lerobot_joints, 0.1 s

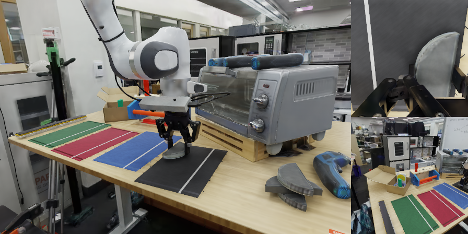R joints 8 18 -15 -133 9 150 -20, 515 -72 20, -1 0 -100, -8 100 0, 49. Camera -16 -410 305, 81 52 -28, 53 -85 -5
{"j1.pos": 7.7, "j2.pos": 18.1, "j3.pos": -14.7, "j4.pos": -132.7, "j5.pos": 8.6, "j6.pos": 149.9, "j7.pos": -19.7, "grip.pos": 59}

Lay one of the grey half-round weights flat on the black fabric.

{"j1.pos": 7.3, "j2.pos": 19.4, "j3.pos": -14.4, "j4.pos": -131.1, "j5.pos": 9.3, "j6.pos": 150.2, "j7.pos": -20.1, "grip.pos": 11}
